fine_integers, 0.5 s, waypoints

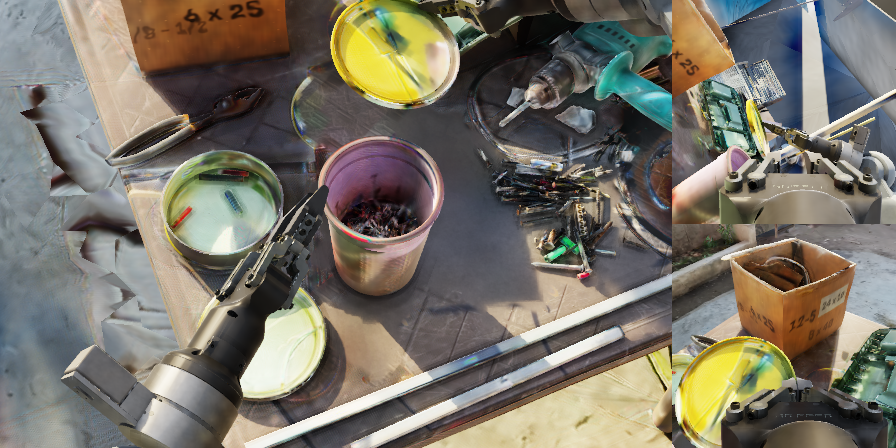R 729 -275 179, 62 47 -62, 59 -80 -1, 2. L 528 -72 232, 65 -76 0, -38 -32 87, 27. Camera 126 72 966, 45 -18 -88, -38 -92 0
72937,-27505,17851,-24739,-8088,-11851,174,52819,-7161,23223,16457,1530,9459,2696

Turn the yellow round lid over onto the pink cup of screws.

66674,-22385,23585,-22683,-7906,-14035,0,52818,-7160,23232,16474,1523,9472,2638
